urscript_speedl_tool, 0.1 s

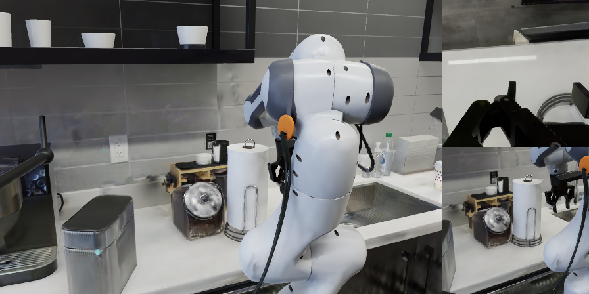R 226 403 1110, 14 99 -4, -95 12 -30, 62. Camera 617, 0 23 97, 100 0 0

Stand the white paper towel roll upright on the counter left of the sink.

speedl(in_tool([-0.018, -0.001, -0.130, -0.22, -0.25, -0.65]), a=5)
rq_move(65)
